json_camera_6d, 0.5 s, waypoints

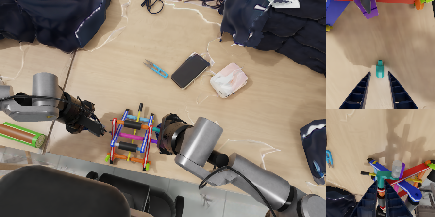R -18 74 788, -33 -6 94, -21 98 -1, 13. L -277 56 890, 18 31 93, -49 85 -19, 35. Camera 911, 0 -22 -98
{"right": {"position": [-0.018, 0.074, 0.788], "rotation": [0.922, 0.199, 0.332, -0.206, 0.978, -0.014], "gripper": 0.013}, "left": {"position": [-0.277, 0.056, 0.890], "rotation": [0.854, 0.422, -0.303, -0.488, 0.852, -0.188], "gripper": 0.035}}

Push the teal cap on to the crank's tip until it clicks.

{"right": {"position": [-0.018, 0.074, 0.788], "rotation": [0.923, 0.200, 0.330, -0.207, 0.978, -0.014], "gripper": 0.000}, "left": {"position": [-0.274, 0.063, 0.905], "rotation": [0.849, 0.425, -0.314, -0.496, 0.847, -0.192], "gripper": 0.000}}
